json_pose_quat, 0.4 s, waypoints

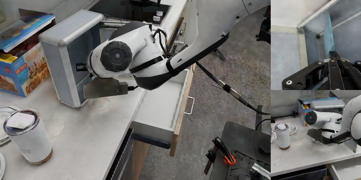R 803 84 306, 69 -36 -63, 57 81 16, 3. Camera 290 518 808, 43 -59 -68, -81 -59 0
{"arm": {"position": [0.803, 0.084, 0.306], "rotation": [0.424, 0.303, 0.851, -0.060], "gripper": 0.003}}

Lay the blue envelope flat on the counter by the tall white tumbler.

{"arm": {"position": [0.686, 0.123, 0.329], "rotation": [0.407, 0.277, 0.863, -0.108], "gripper": 0.000}}
